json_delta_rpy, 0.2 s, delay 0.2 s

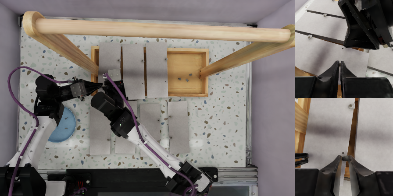R 443 63 107, 77 6 -63, 9 -100 2, 12. L 440 135 121, 27 -94 -19, -96 -28 3, 5. Camera 378 -20 900, 1 -6 -100, -2 -100 5

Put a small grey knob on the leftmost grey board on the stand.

{"right": {"position": {"x": 2.3, "y": 4.2, "z": -0.7}, "rotation": {"roll": -0.1, "pitch": -0.1, "yaw": -0.9}, "grip": 0.08}, "left": {"grip": 0.00}}
